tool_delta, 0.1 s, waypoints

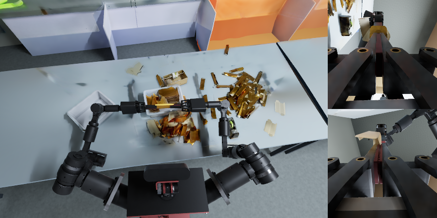R 57 1038 587, -100 -1 -5, 5 -13 -99, 1. L -62 1036 581, 100 1 5, 0 -99 14, 0. Camera 1313, 0 88 48, 100 0 0

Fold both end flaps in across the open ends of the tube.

R499499500499500499499 L498499489500499501500
